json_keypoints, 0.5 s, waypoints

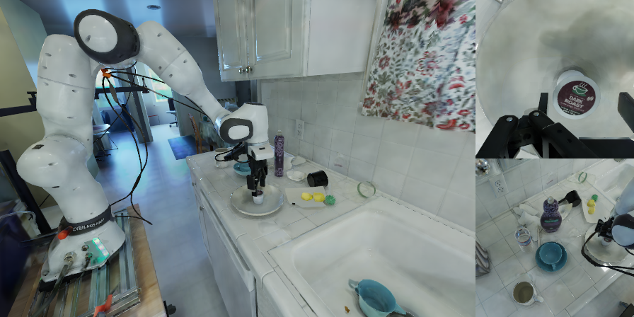R 563 -143 60, 1 0 -100, 88 47 1, 74. Camera 158 -687 486, 47 80 -38, 85 -53 -7
{"arm": {"points": [561.6, -142.8, 180.3, 521.6, -164.4, 59.7, 604.7, -120.6, 60.9]}}

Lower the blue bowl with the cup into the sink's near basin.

{"arm": {"points": [561.8, -92.9, 220.7, 537.5, -102.7, 97.0, 604.6, -60.7, 106.1]}}
